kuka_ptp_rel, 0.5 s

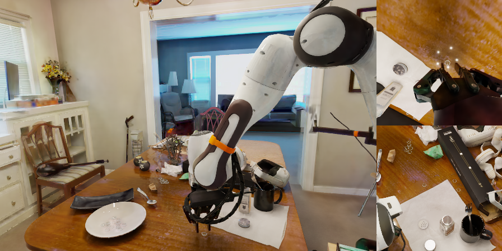R joints -6 20 -4 -135 0 155 41, 501 -90 27, -2 -1 -100, 78 63 -2, 38. Camera 225 542 535, 45 -87 -20, -89 -46 -1

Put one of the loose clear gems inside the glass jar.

PTP_REL {A1 -0.20, A2 1.35, A3 0.20, A4 0.19, A5 0.08, A6 1.18, A7 -0.05}
GRIP(38.0)
